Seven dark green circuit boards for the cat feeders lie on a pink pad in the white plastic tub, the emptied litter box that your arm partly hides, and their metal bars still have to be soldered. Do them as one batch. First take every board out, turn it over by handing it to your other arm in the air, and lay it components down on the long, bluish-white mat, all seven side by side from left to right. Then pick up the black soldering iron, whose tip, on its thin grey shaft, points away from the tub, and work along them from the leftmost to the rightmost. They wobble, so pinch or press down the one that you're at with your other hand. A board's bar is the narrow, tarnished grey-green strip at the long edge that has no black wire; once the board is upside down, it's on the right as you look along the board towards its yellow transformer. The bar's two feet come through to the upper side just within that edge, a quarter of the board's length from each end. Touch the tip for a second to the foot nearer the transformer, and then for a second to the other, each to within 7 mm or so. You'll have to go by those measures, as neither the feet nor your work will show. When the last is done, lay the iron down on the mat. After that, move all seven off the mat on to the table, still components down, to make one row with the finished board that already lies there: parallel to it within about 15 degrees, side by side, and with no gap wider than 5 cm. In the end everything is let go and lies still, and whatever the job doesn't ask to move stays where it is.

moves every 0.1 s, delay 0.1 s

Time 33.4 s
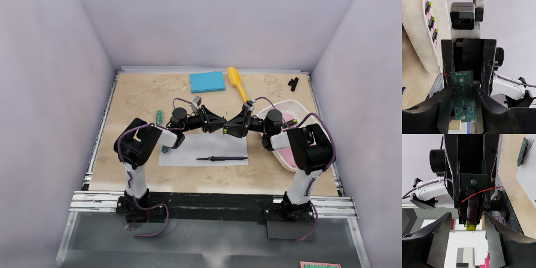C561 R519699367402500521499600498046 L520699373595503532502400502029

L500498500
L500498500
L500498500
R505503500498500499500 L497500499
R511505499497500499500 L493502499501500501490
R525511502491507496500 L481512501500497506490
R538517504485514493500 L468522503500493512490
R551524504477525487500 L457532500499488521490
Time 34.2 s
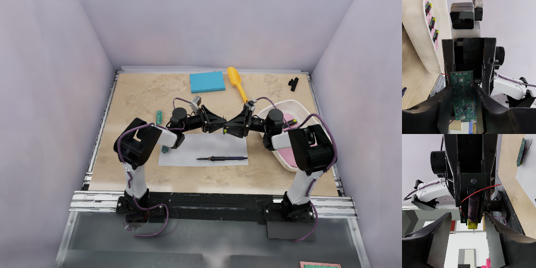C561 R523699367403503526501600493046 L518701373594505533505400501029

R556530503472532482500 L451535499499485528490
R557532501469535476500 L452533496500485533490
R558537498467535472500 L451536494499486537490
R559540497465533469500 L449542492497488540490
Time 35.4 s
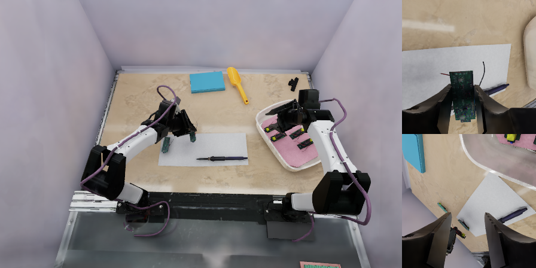C561 R570699375483583554536556425046 L484715373546572552584446499029

R552533499467506470500 L449530492489509545490
R541544501474503477500 L456535493488510540490
R530551504480502483500 L463536495489510535490
R519556502487501490500 L475537495491509527490
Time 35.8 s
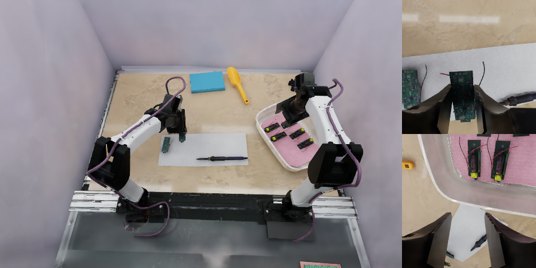C561 R583705380509594532541525412046 L474722375521587545598480494029

R511558502492500494500 L484538497493507520490
R506556498494500497500 L490536496495504512490
R504554496494499498500 L494534497497502507490
R504544495494499498500 L494527495498500504490
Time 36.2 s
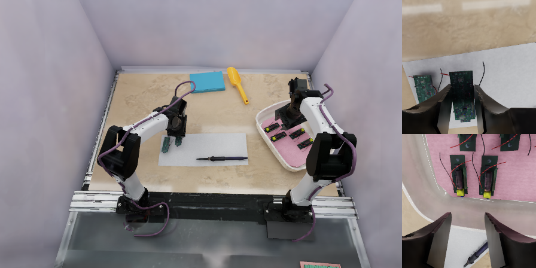C561 R585720379515596524541517410046 L470733375508592538599497487029

R503536493494499498500 L493525489496500504490
R503526494494499499500 L493519488496499504490
R503522494494500499500 L493514489496499504490
R503519494494500499500 L494512490496499503490
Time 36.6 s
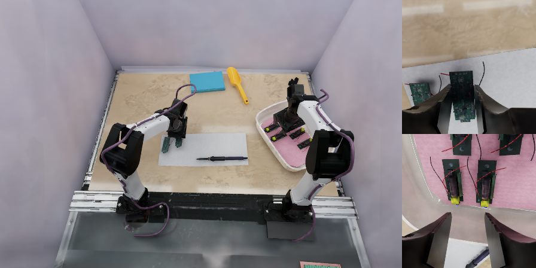C561 R585724379515596524541516410046 L470736375508592538599498486029

R503519493494500499500 L493511489496499503490
R503519493494500499500 L493511489496499503490
R503519492494500499500 L493511489496499503490
R503517492494500499500 L494510490496499503490
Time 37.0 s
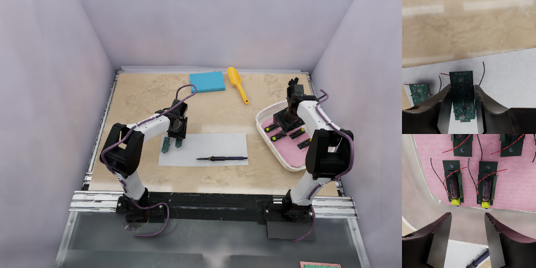C561 R586726379515596523541515410046 L470737374507592538599498486029

R502511494496499499500 L496507493497499502490
R502503498 L497504495
L498502496
L499500497
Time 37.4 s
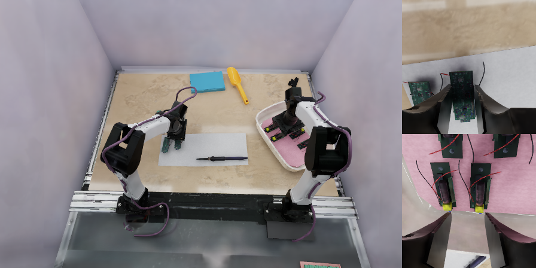C561 R586729378515597519542511410046 L469739373505593536599500487029

hold
hold
hold
hold
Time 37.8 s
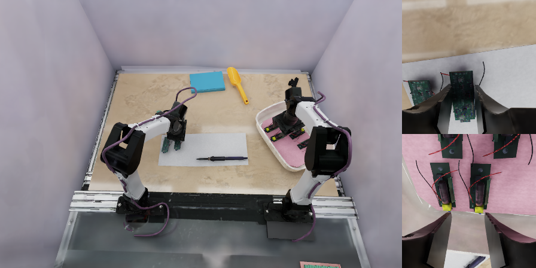C561 R586729377515597519542511410046 L468739372505594535599500487029

hold
L501498501
L501498501
L501498502
R500506498498500500500 L501498502
R500513496495500500500 L501499502
R500521494493500500500 L501498502
R500529491490500500500 L501498502
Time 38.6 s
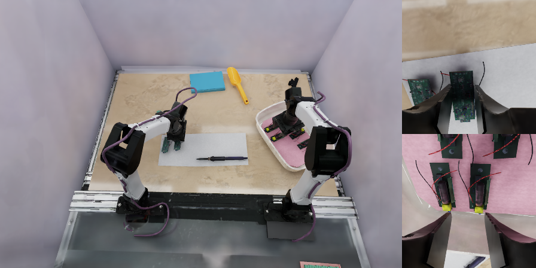C561 R586730377515597518542510410046 L468739372504594535599500487029

R501528491490500500500 L501498502
R501524492492500500500 L501499502
R501518494494500499500 L501498502
R500514495495500499500 L501499502
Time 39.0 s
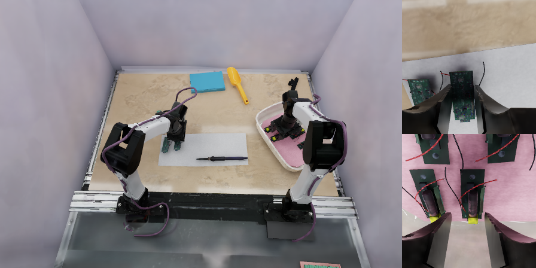C561 R586737375515598510542503409046 L468739372504594535599500487029

R500512496496500499500 L501499502
R500511496496500500500 L501499502
R500509496497500500500 L501499502
R500509496497500500500 L501499502
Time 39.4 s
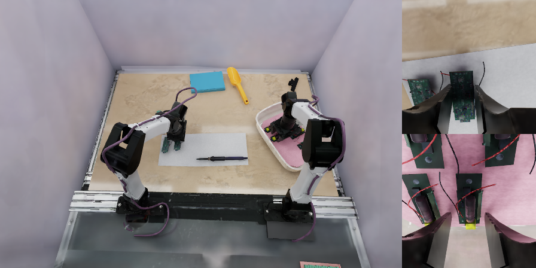C561 R586739375516598507542500409046 L468739372504594535599500487029

R500507497 L501499502
R500507497 L501499502
R500506497 L501499502
R500505497 L501499501
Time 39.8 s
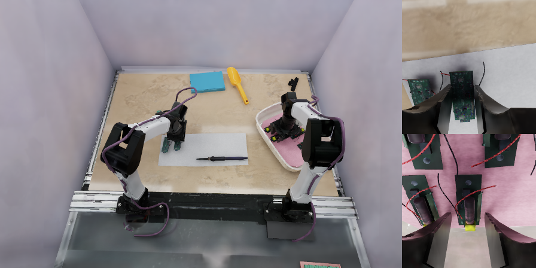C561 R586740375516599507542500409046 L468739372505594535599500487029

R500505497 L501499501
R500505497
R500505497
R500505497
R500505497
R500505497
R500505497
R500505497
R500505497
R500504497498500500463 L500502500499502501490
R500503497498500500463 L500505500498503501490
R500503497498500500473 L499507499497503502490
R500503496498500500482 L499510497496504502490
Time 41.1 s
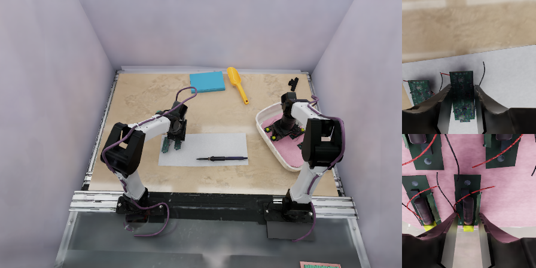C561 R586740375516598507543500409028 L469739373505593536599500487029

R500503496498500500482 L498511496496504503490
R500503496498500500482 L497510495496504502490
R500498493496500500490 L498508495496503502518
R499494489494500500490 L498507495497503502518
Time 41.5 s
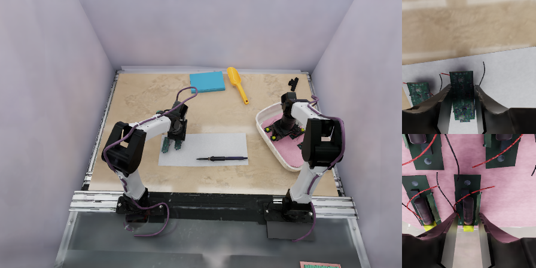C561 R586740375516598507543500409028 L469740373505594535599500487029

R499480486493500500490 L498508496497503502516
R499467485493500500490 L497508495497503502500
R498447489495500501490 L499501497499502500500
R496431497499500502490 L500492500501501499500
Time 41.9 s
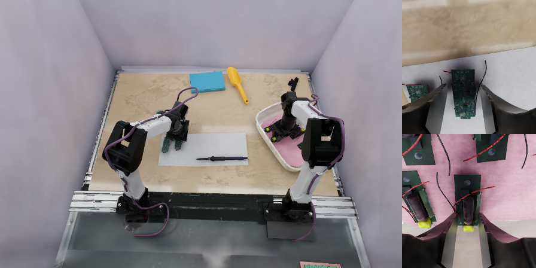C561 R586736372515599500542494410028 L469741373504594533599501484045

R491418509511500509490 L501481503505500497500
R486412514522500516490 L502472505508500496500
R470411513534499526490 L503462503506499495500
R456412515544498534490 L504458499503498495500
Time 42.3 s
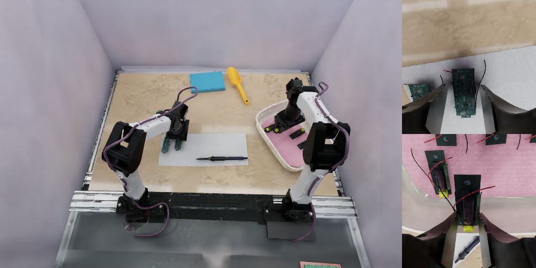C561 R584717376507599513542509410028 L469737374506593537599500484045

R439428510547493539490 L515453501504495485500
R427443509548489542490 L527450503506491475500
R421454508546485544490 L537446502509487460540
R419454508546481544490 L543442505511484448540
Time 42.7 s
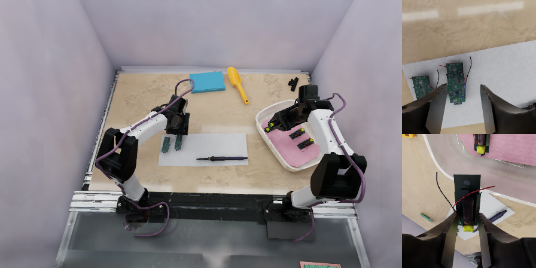C561 R570707373477585547536552422028 L475724375519588543598486487056

R417449506547476543490 L545445504509485441530
R417442502548472542490 L544450502506488438500
R419440496548467540490 L545452502504494438500
R421439490547463538490 L545450500503499439500
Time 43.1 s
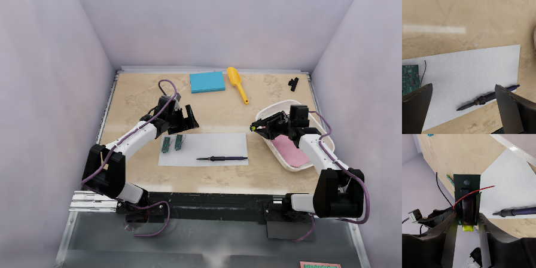C561 R548707372442555560524582448028 L485712375552566554580440497086

R425447484544459535490 L544446498502504441500
R428459477540455532490 L542441496502509442500
R436469475534455527490 L540447494501513447500
R444474473531456523490 L537457491498517452500
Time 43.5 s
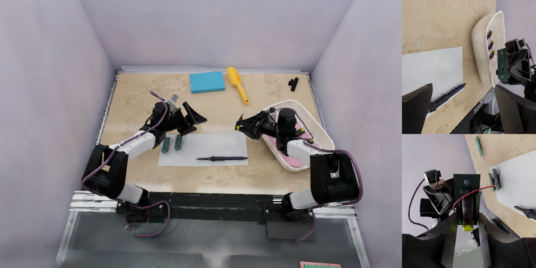C561 R530704372417524550512596474028 L497703375579533551540409497086

R458476478526463518490 L535467490496518461500
R472474486522472514490 L535471489497518467500
R487465492520482510490 L531480488498516477500
R493465493517488507490 L527485491499513483500
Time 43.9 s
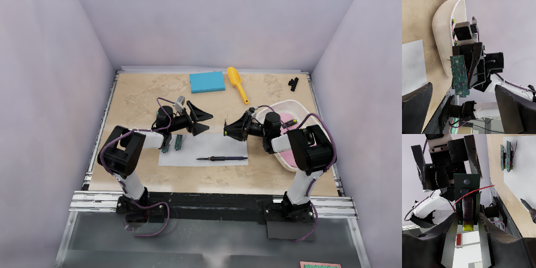C561 R520708369405509530505599484028 L505703375590514540514401503086

R496471491513491505490 L524482495502508488500
R497476491510492504490 L524481497503505491500
R497477493508493503490 L524482496503503494500
R497479493508493503490 L524484498503501495500
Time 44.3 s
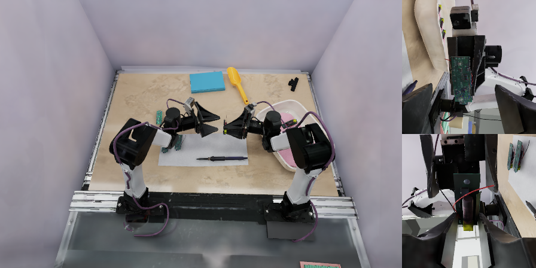C561 R519704368404504526502600491028 L515702373595506530505400503086

R497481495507495503490 L517488501502499496500
R498485495506496502490 L511492504501498497500
R499489496504498501490 L505493505500497497500
R500493498 L502492505501497497500
